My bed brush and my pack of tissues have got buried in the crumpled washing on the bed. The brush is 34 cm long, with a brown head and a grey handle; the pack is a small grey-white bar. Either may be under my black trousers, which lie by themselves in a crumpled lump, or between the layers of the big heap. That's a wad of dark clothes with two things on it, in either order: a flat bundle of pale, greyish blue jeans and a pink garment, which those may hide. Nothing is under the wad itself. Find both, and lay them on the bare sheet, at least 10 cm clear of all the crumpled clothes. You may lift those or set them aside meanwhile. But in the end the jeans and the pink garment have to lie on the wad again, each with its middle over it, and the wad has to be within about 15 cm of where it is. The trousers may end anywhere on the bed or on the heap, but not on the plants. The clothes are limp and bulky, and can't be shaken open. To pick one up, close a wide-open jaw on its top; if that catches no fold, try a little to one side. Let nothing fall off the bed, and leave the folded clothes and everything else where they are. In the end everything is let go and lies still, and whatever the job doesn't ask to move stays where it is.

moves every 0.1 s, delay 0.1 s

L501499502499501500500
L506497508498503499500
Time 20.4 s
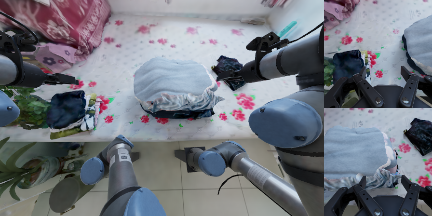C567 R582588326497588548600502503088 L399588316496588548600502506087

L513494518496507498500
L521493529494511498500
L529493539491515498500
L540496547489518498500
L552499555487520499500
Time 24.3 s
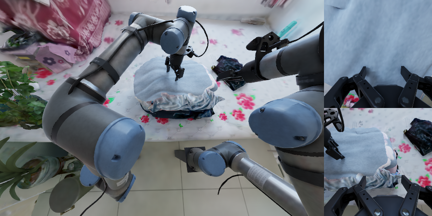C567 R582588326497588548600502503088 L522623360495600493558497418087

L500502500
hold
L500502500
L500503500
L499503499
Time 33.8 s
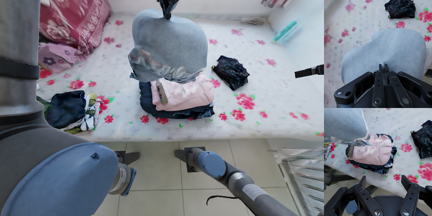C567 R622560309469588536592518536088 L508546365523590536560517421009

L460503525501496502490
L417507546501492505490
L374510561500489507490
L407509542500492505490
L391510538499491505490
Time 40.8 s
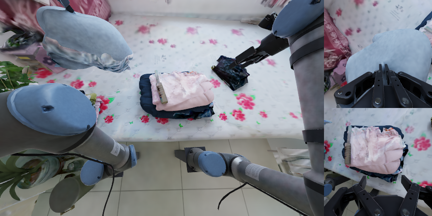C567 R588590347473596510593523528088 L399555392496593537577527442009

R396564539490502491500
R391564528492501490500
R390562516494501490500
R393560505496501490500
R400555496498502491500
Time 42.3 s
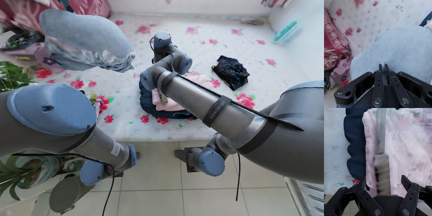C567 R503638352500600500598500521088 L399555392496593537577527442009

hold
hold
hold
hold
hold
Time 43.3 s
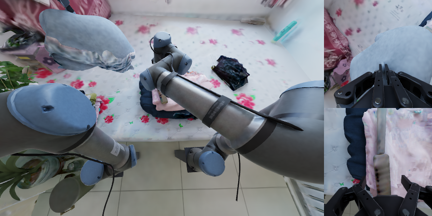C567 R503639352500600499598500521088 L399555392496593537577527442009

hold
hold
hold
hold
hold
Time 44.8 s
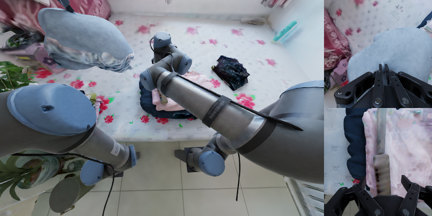C567 R503639352500600499598500521088 L399555392496593537577527442009

hold
hold
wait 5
R501506500501499500500
R501512500
R501517500501498499500
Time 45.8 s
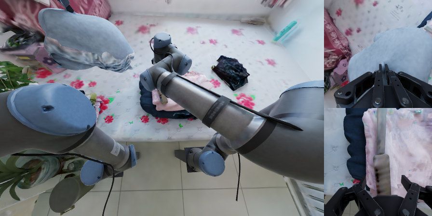C567 R503640352500600500598500521088 L399555392496593537577527442009

R500514500
R500514500500498500500
R500514500
R501516500500498500500
R501515500
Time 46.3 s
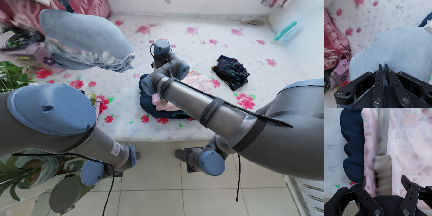C567 R503647351500600500597500523088 L399555392496593537577527442009

R501509500500498500460
R500503500500499500460
R500500500500500500460
R501500500500500500460
R501499500500500500460
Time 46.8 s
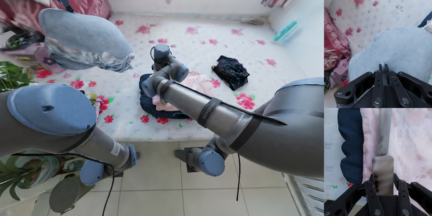C567 R503650351500600500597500525051 L399555392496593537577527442009

R501499500500500500460
R500499500500501500460
R500499500500500500460
hold
hold
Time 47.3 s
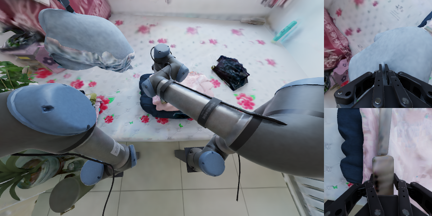C567 R504650351500600500597500525051 L399555392496593537577527442009

hold
hold
R505477498
R510455496
R526444490
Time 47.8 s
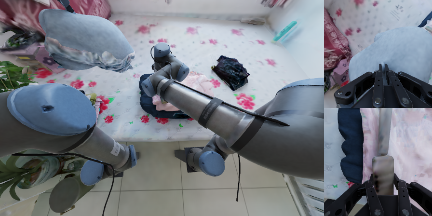C567 R505643351500600500597500525051 L399555392496593537577527442009

R537452485
R547459480
R547461479
R549463479
R548463479
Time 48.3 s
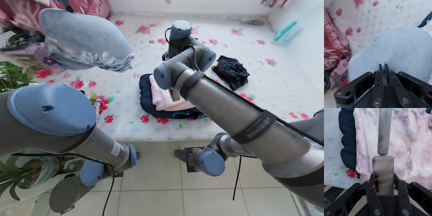C567 R524622343500600501597500525051 L399555392496593537577527442009

R549463479
R548462479
R531475487
R512489494
hold
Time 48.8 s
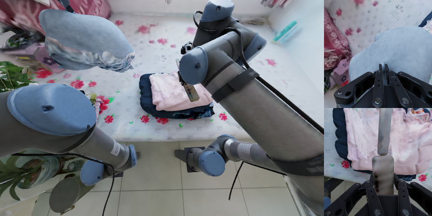C567 R541609336500600500597500525051 L399555392496593537577527442009

hold
R501501503500501500490
R508503511500503500490
R518505524500507500490
R531508536500511500490
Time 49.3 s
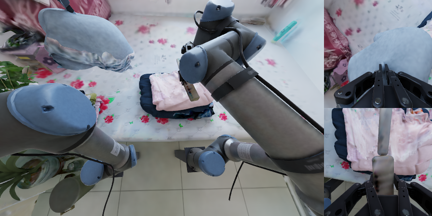C567 R543610339500600500598500522051 L399555392496593537577527442009

R544512546500515500490
R560516554500518500490
R576521559500521500490
R593526560500523500490
R611531556500525500490
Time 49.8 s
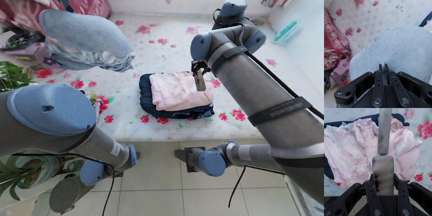C567 R572617362500600500600500493051 L399555392496593537577527442009

R628536549500526500490
R644542538499527500490
R596529521499517500490
R604533510500518500490
R621540499501521500490
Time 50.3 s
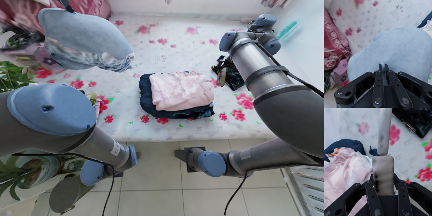C567 R621631377500600500592500461051 L399555392496593537577527442009

R611536498500519500490
R610538485500518500490
R622543471500520500490
R611540471500518500490
R604541461499517501490
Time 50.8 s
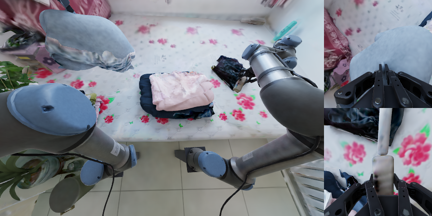C567 R674649371500600500575500434051 L399555392496593537577527442009

R609545447500518500490
R599541450500517500490
R586540445500515500490
R584541437500515500490
R576537442500514500490
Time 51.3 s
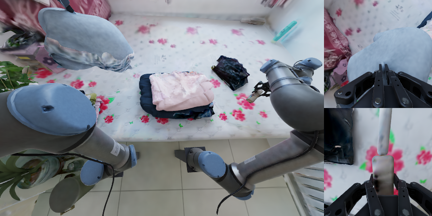C567 R721669346500600500554500416051 L399555392496593537577527442009

R562533443500512500490
R557533442500511500490
R568540426500514500490
R547531443500510500490
R528519465500506500490
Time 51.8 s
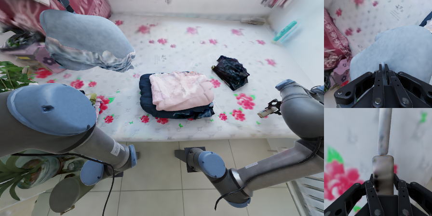C567 R746682321500600500539500408051 L399555392496593537577527442009

R511510485
R503503497
hold
hold
hold
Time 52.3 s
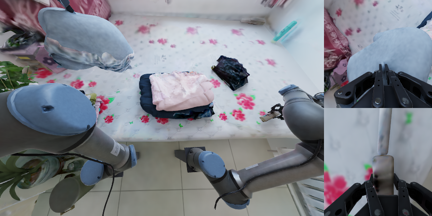C567 R750685315500600500535500407051 L399555392496593537577527442009

hold
hold
hold
hold
R500502499
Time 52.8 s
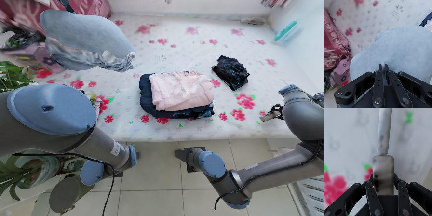C567 R750685315500600500536500407051 L399555392496593537577527442009

R500503499
R500503500
R500503500
R500503500
R500503500
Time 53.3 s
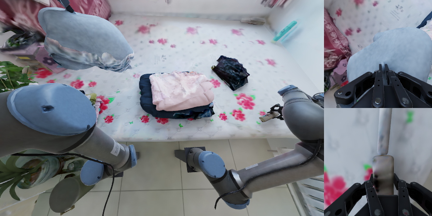C567 R750686315500600500536500407051 L399555392496593537577527442009

R500503500
R500503500
R500503500
R500503500
R500503499
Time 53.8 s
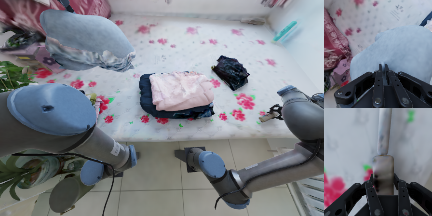C567 R750688315500600500536500407051 L399555392496593537577527442009

R500503499
R500503499
R500503500
R500503500
R500503500
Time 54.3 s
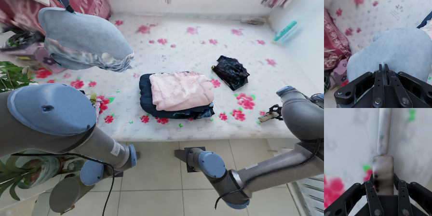C567 R750689315500600500536500407051 L399555392496593537577527442009

R500503500
R500500500
hold
R499499499
hold
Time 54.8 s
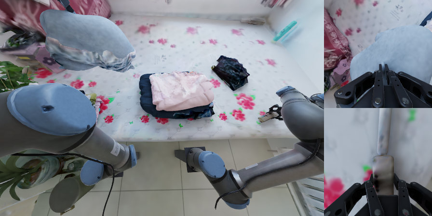C567 R751689315500600500536500407051 L399555392496593537577527442009

R499500499500500500538
R500500500500500500538
R500500500500500500538
R500499500500500500528
R500499500500500500515
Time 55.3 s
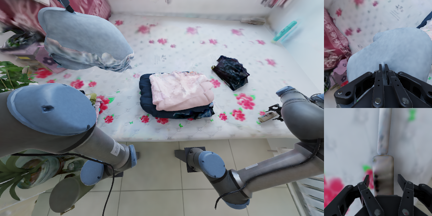C567 R750689315500600500536500407087 L399555392496593537577527442009

hold
hold
hold
hold
hold
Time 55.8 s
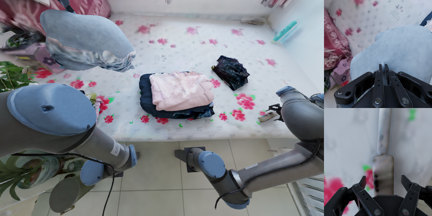C567 R750689315500600500536500407088 L399555392496593537577527442009

hold
hold
hold
R499477500
R499455500
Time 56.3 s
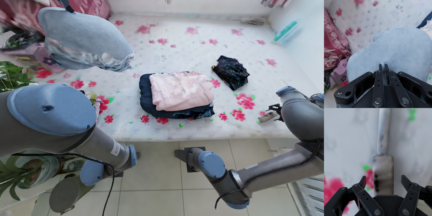C567 R750688315500600500536500407088 L399555392496593537577527442009

R495438501
R491439502
R484441504
R480442505
R474445506
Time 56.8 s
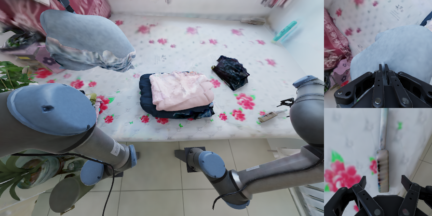C567 R746660316500600500536500407088 L399555392496593537577527442009

R471446506
R468448507
R467449507
R467450507
R467450506
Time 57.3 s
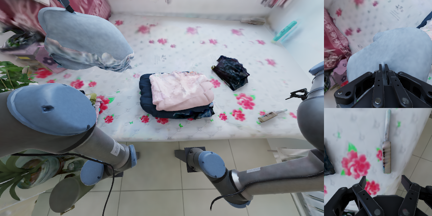C567 R732636318500600500536500407088 L399555392496593537577527442009

R468449507
R467448507
R479467505
R491486502
hold
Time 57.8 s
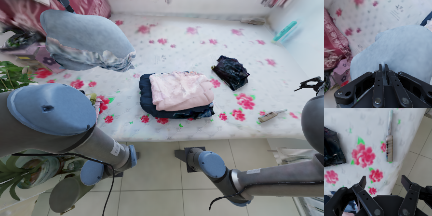C567 R721618321500600500536500407088 L399555392496593537577527442009

hold
R500502500
R500502500
R500502500
hold
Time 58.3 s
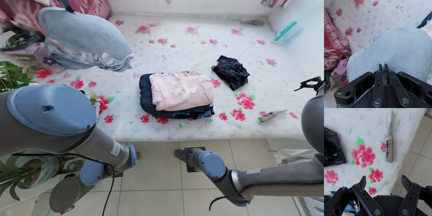C567 R721618321501600500536500407088 L399555392496593537577527442009

hold
hold
hold
hold
hold
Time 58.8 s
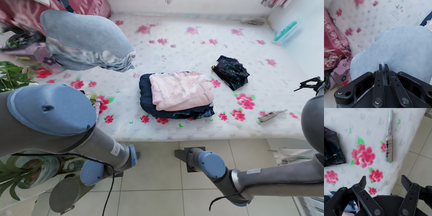C567 R721619321500600500536500407088 L399555392496593537577527442009

hold
hold
hold
hold
hold
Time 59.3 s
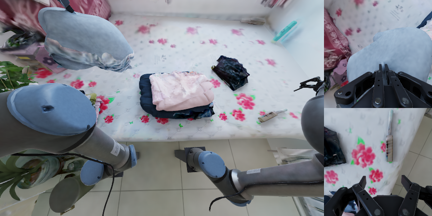C567 R721619321500600500536500407088 L399555392496593537577527442009

hold
hold
hold
hold
hold
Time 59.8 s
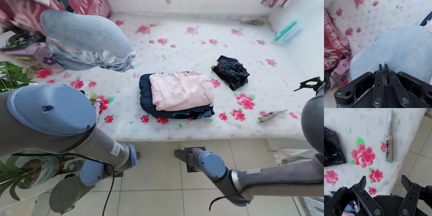C567 R721619321500600500536500407088 L399555392496593537577527442009

hold
hold
hold
hold
hold
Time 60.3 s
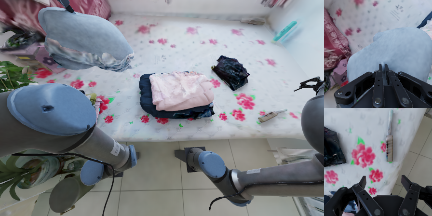C567 R721619321500600500536500407088 L399555392496593537577527442009

hold
hold
hold
hold
hold
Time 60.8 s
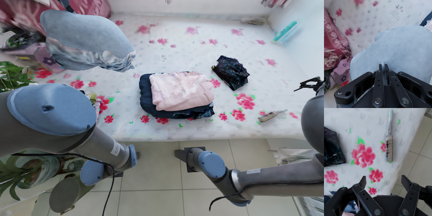C567 R721619321500600500536500407088 L399555392496593537577527442009

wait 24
R496501505
R485502518500499500500
R467505537500497500500
R446505554500496500500
R426508567499494499500
R407510575499494499500
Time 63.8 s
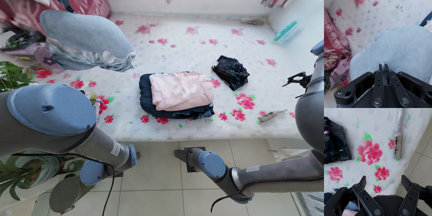C567 R708621335500600499539499408088 L399555392496593537577527442009

R390513577499492499500
R374515572500492499500
R361517564500491499500
R407510537500494499500
R402511530500494499500
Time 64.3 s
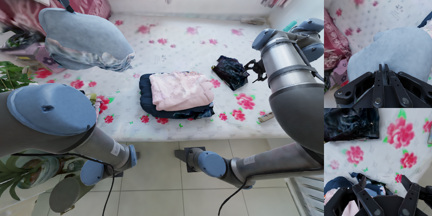C567 R655628366502600498550498413088 L399555392496593537577527442009

R388514523500493498500
R399512520500494499500
R402512509500494499500
R394514500500493499500
R355522492500490498500
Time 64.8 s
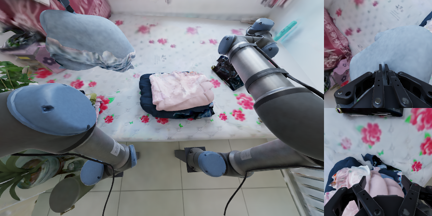C567 R605636374504600498559496419088 L399555392496593537577527442009

R369520480501491498500
R383520472501492498500
R400518467501493499500
R417515466501494499500
R435512468501495500500
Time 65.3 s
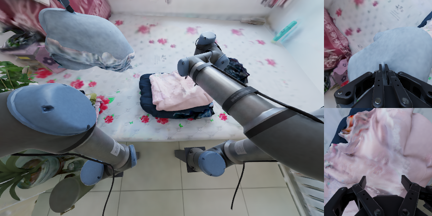C567 R558644364506600499567495426088 L399555392496593537577527442009

R453509474501496499500
R472505484
R487501493
R497499499
hold
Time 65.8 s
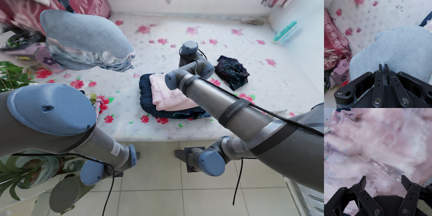C567 R541648355508600500570494429088 L399555392496593537577527442009

hold
hold
hold
R500500500
R500501500
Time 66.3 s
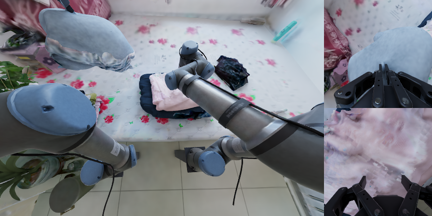C567 R541648355507600500570495429088 L399555392496593537577527442009

R500502500
R500503500
R501503499
R501504499
R501504500
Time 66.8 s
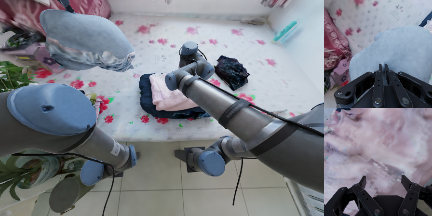C567 R541648355507600500570495429088 L399555392496593537577527442009

R500504500
R500503500
R501503500
R501503500
R501504500
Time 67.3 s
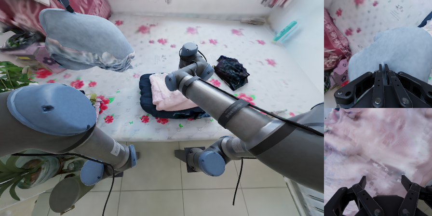C567 R541649355507600500571495429088 L399555392496593537577527442009

R501504500
R501504500
R501504500
R501504500
R501504500
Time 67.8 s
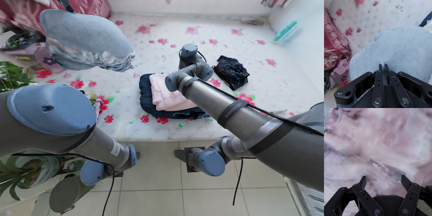C567 R541651355507600500571495429088 L399555392496593537577527442009

R501503500
R501503500
R501504500
R501504500
R501505500
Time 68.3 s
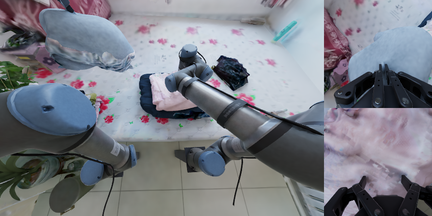C567 R542652355507600500571495429088 L399555392496593537577527442009

R501504500
R501504500
R501504500
R501504500
R500500500
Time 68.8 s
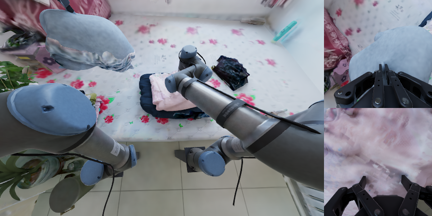C567 R541653355507600500571495429088 L399555392496593537577527442009

R500500500
hold
hold
R500497500
R499494500
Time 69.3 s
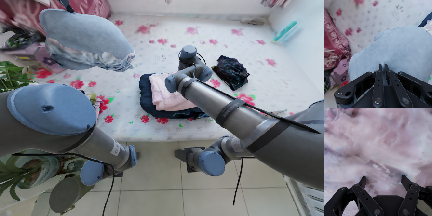C567 R542653355507600500571495429088 L399555392496593537577527442009

R499492500500500500474
R499493501501500500474
R500496501501500500460
R500498500500500500460
R500500500500500500460
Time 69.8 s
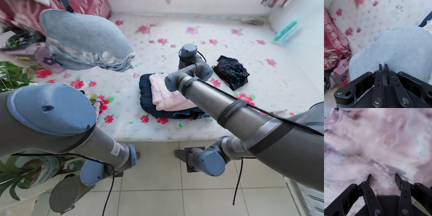C567 R541650356508600501570495429048 L399555392496593537577527442009

R500500500500500500460
R500500500500500500470
R501500499500500500480
R500500499500500500491
R500500500500500500491
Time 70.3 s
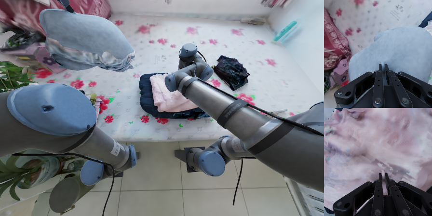C567 R541650355507600501571495429010 L399555392496593537577527442009

R500500500500500500491
hold
hold
hold
hold
